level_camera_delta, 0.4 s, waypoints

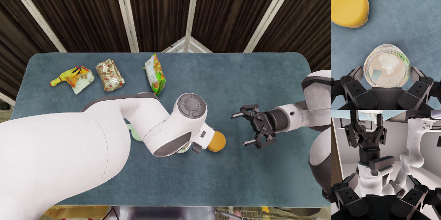R 239 624 186, -96 -11 -26, 26 0 -96, 85. L 61 755 187, 0 100 0, -54 0 -84, 85. Camera 826, 0 93 38, 100 0 0

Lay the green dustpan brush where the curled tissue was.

R500500500500500500501 L445473516499485499500
